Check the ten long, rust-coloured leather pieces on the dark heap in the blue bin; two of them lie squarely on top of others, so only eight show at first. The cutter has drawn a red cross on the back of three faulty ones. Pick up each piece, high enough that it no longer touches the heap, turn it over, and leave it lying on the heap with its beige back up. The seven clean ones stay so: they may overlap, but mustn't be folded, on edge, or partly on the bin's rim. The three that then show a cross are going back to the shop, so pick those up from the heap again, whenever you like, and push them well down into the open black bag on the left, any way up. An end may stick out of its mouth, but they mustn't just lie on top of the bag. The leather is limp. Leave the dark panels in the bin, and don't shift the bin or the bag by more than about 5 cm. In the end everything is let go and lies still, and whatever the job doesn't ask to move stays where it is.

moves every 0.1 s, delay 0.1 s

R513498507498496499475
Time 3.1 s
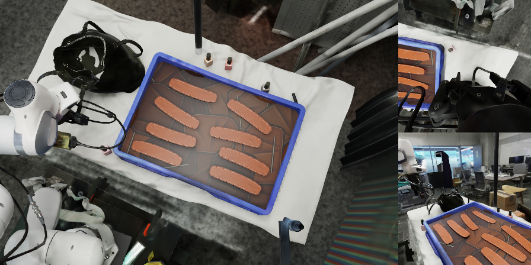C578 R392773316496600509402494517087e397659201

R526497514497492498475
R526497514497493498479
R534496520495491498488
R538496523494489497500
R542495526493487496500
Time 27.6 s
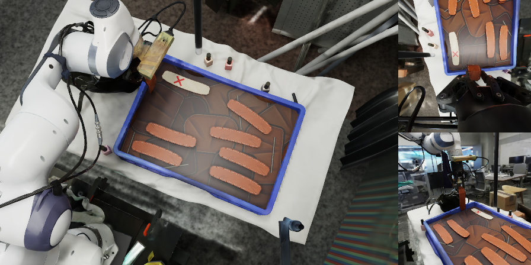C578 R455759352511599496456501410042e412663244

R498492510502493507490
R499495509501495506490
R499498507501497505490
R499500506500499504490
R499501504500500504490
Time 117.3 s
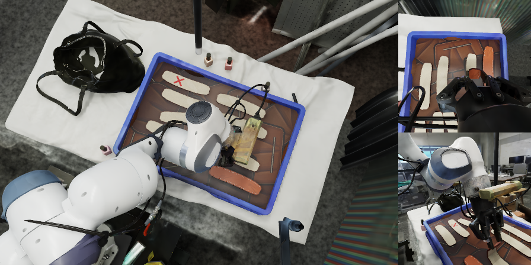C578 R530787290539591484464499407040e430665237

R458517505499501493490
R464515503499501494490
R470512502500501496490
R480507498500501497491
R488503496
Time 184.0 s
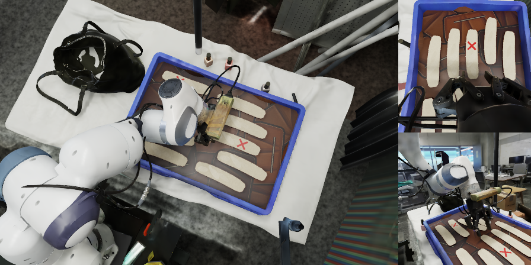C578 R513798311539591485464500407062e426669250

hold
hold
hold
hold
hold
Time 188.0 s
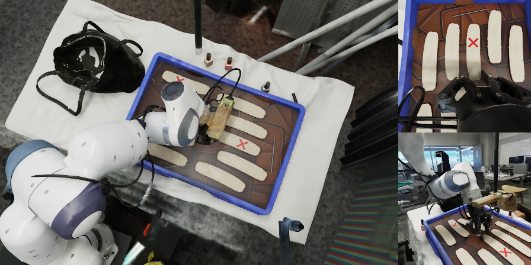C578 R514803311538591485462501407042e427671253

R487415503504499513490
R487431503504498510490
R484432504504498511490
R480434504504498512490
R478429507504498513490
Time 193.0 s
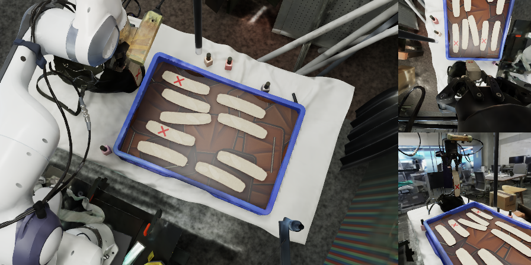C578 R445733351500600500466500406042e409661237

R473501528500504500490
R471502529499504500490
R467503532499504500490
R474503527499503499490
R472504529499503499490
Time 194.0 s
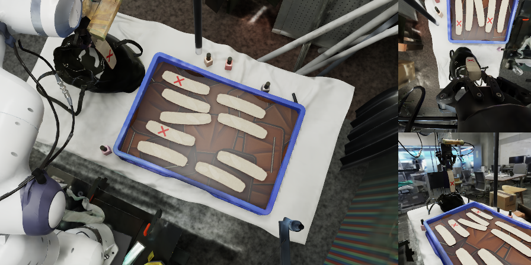C578 R420732367498600501466500406042e407664248

R468504534499503498490
R476504529499503497490
R475506530499503497490
R474507531499504496490
R470508534500504496490
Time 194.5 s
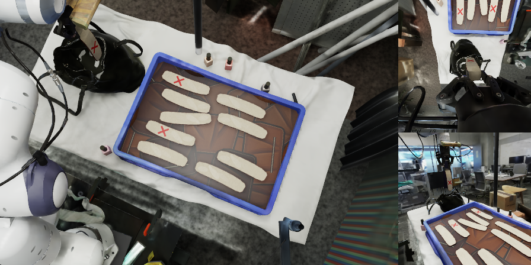C578 R408732375496600500466499406042e406668255

R477508529500503496490
R482520526500503496490
R487532523499503496490
R488541522500504496490
R492549521501504496490
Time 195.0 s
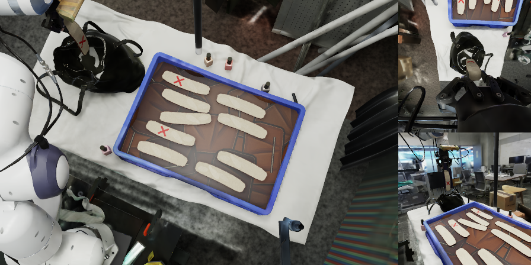C578 R398737381496600499466498406042e405672262

R496553518502503496490
R500556512501503495490
R503543507501503495490
R503543505502503495490
R502544504502503496490
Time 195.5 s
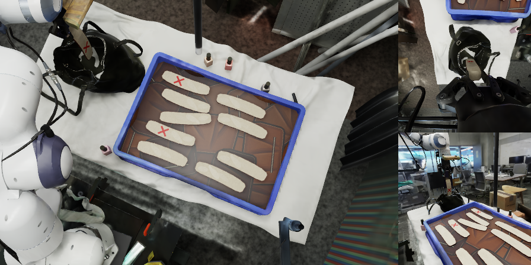C578 R396753385496600498465496406042e405675267

R502550504502502496490
R503541503502502496490
R504544503502502495490
R505546503502502495490
R505551503502502496490
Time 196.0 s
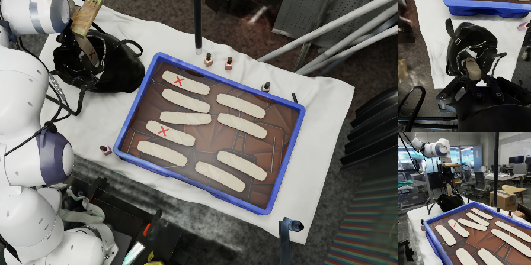C578 R396767385496600498465497406042e405677269

R505542503502502496490
R508540501502502496490
R512536500502502496490
R514533499502503496490
R514530500502502496490
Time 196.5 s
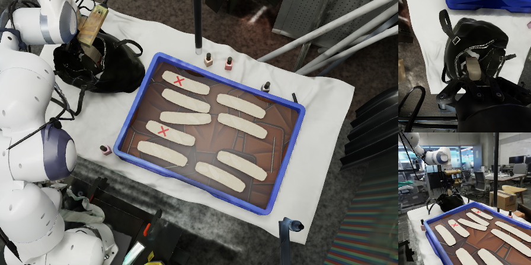C578 R396780385496600498465497406042e405679271

R513527500502502496490
R512524501502501496490
R511521501502501496490
R510519501503501496490
R510518501503500496490
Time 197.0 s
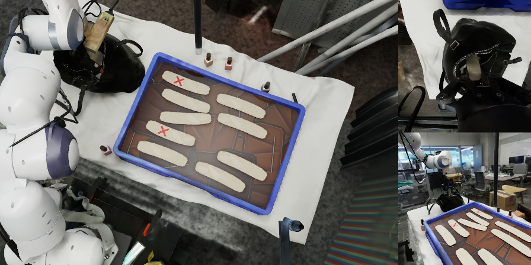C578 R399787384496600498463496407042e406680272

R509514502502500496490
R509514501502500496490
R509515501502500496490
R509515502502500496490
R508514502502500496490
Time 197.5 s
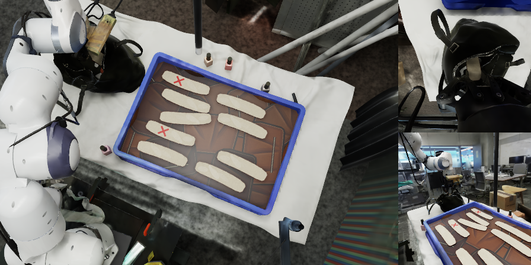C578 R400789383496600498463497407042e406680273

R508512502502500496490
R507510503502500496490
R507509503502500496490
R506509503502500496490
R506509503502500496490
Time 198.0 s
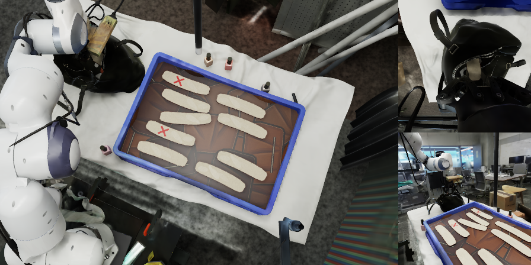C578 R401790383497600498463497407042e406681273

R505508502502500497490
R502506502
R500503501
hold
R499498500
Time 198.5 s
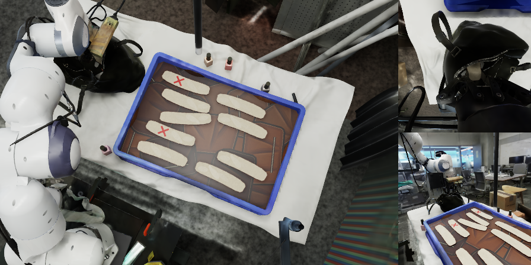C578 R402793384499600500464500407042e407681273

R499498500
hold
R500498500
R500498500
R500498500
R500498500
R500498500
R500498499500500500521
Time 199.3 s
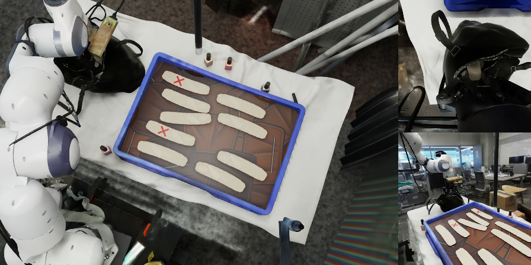C578 R402793384500600500463500407042e406681273

R500498500500500500521
R500498499500500500520
R500499499500500500512
hold
hold
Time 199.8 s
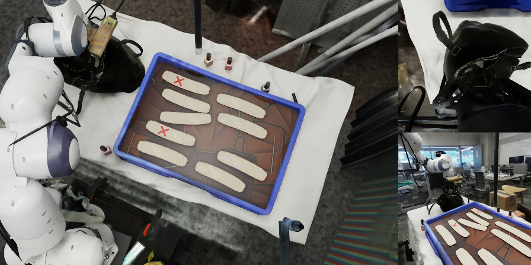C578 R402792384500600501463501407062e406681273

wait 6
R500486499
R500470499
R506451496
R512436494
R522444487
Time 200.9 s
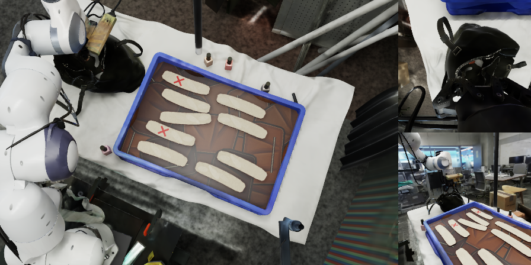C578 R403785384501600501463501407062e406679271

R531458480498500500500
R535475475
R534490467497498500500
R531496461497498499500
R527498456497497498500
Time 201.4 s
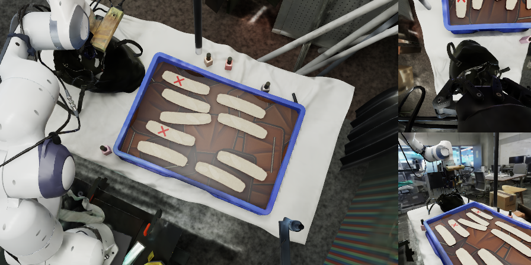C578 R414772378503600500461501408062e407672262

R525496454498497496500
R525495452498497495500
R525495453499497495500
R526497454499497494500
R528499455499497494500
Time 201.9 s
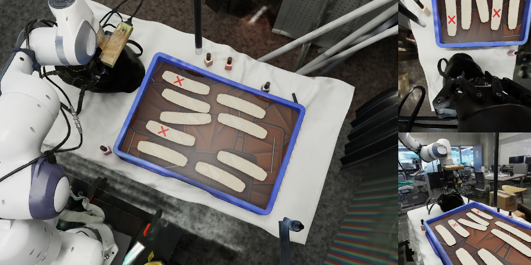C578 R424771362509599495460499408062e408667253

R528500456499497493500
R528506458498497493500
R528512460498497492500
R528516462498497491500
R527521465498498491500
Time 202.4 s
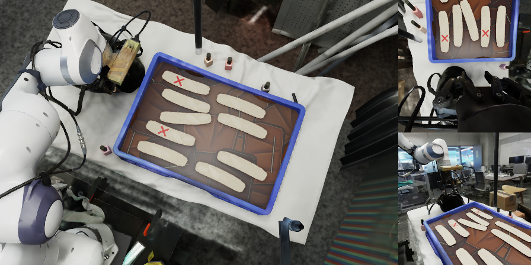C578 R434773347518598491462498408062e407663244

R525524466498499491500
R524525468498499491500
R524526469499499491500
R524527469499499492500
R524526470499500492500
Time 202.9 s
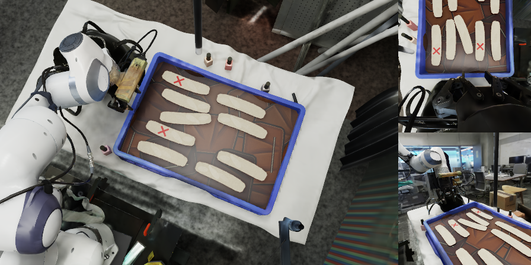C578 R444783334530594486463498407062e408662241

R517517479500500495500
R515515483501500496500
R514514486501499497500
R514514487501499497500
R512512488
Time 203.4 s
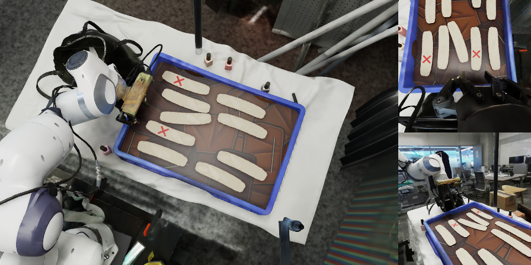C578 R450791325537592484463498407062e408662240

R511511491
R509509494
R509508496501500499500
R508507497
R508507498
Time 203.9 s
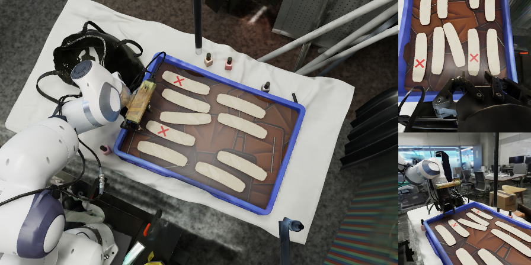C578 R453795321538591483463498407062e409662240

R507508498
R508509498502500499500
R507508500
R506506502
R504504504
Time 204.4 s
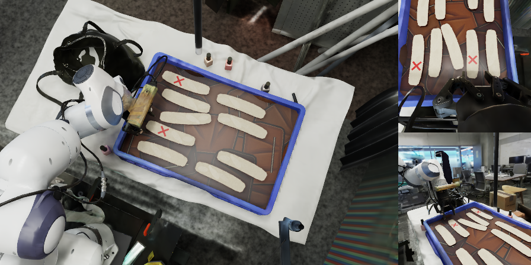C578 R454797318539591483463499407062e410662240

R504503505
R504503505
R503503504
R502503503
R500502502
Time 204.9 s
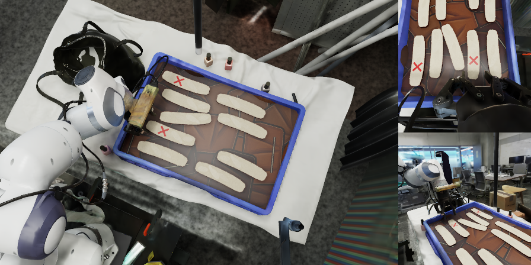C578 R455797319539591485463500407062e410662240

R499501502
R499500502
R500499502
R501499502
R501499502
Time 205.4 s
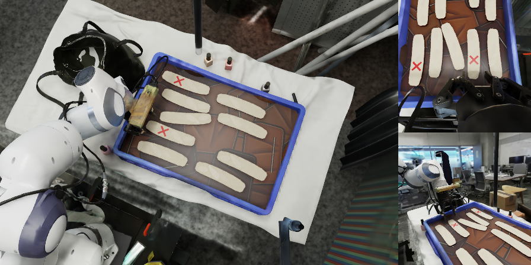C578 R455798319539591485463500407062e410662241

R501499501
hold
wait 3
R500505499
R500510499
R500513499
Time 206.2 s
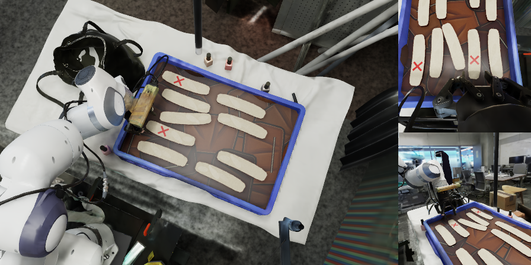C578 R455798319539591485463500407062e410662241

R500514500
R500513501
R500512501
R500511501
R500507501
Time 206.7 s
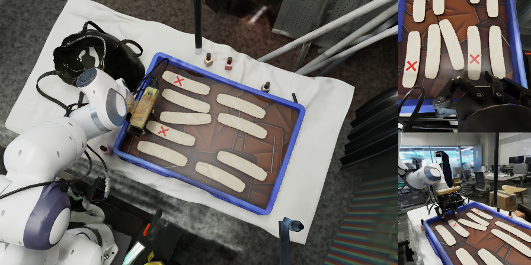C578 R455802319539591484463499407062e411663244

R500506502
R501505502
R501503502
R501503501
R501501501
